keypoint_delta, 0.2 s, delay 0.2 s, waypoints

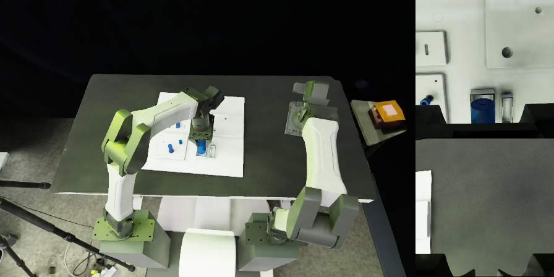R 278 710 453, 11 83 55, 98 0 -21, 29. L -32 814 472, 3 98 19, 99 -1 -11, 29. Camera 878, -1 85 52, 100 1 0

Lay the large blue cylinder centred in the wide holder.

R499500499505500500497500502 L500504500471501503528500496
